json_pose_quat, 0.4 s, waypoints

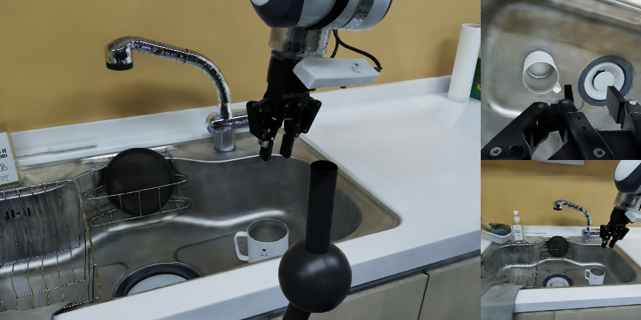R 550 97 418, 5 14 -99, -20 97 12, 40. Camera -45 417 742, 82 -35 -45, -39 -92 0
{"arm": {"position": [0.550, 0.097, 0.418], "rotation": [0.030, -0.100, 0.992, 0.066], "gripper": 0.040}}

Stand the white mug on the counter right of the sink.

{"arm": {"position": [0.617, 0.106, 0.252], "rotation": [-0.001, -0.087, 0.996, 0.000]}}
